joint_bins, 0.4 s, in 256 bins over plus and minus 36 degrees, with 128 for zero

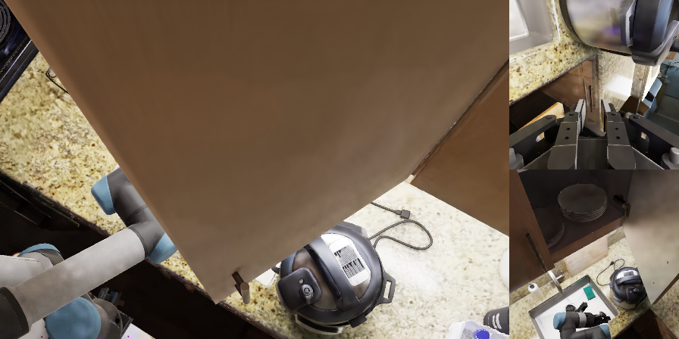R joints -202 -100 128 -113 -146 -6, 306 -196 366, -35 -75 -56, -3 -59 81, 20. Camera 131 -411 1825, 26 15 -95, 51 -86 0

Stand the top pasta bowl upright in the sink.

98 129 61 103 197 145 61
